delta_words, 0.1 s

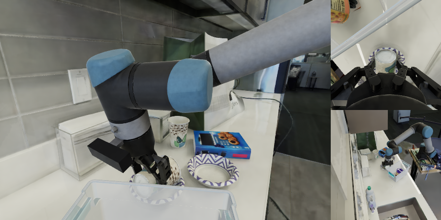R -40 290 358, 17 96 24, -81 0 59, 68. Camera 365, 0 31 95, 100 0 0

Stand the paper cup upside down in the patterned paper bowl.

R right 1 down 4 away 1 tipaway 0
